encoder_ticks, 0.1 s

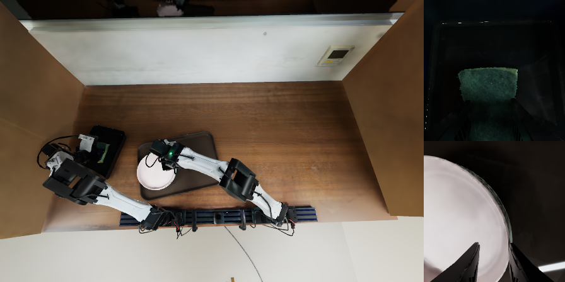R joints 62 135 112 -52 -2 49, 241 220 55, 10 27 -96, 26 -94 -23, 30. L joints 58 130 94 -41 34 70, 329 598 32, 56 -15 -81, -25 -97 0, 39. Camera 21 32 913, 36 -1 -93, -3 -100 0
2754,3579,3325,1462,2029,2606,30,2703,3529,3114,1586,2431,2840,39

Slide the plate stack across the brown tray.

2753,3600,3338,1450,2026,2606,30,2702,3530,3103,1591,2427,2840,0
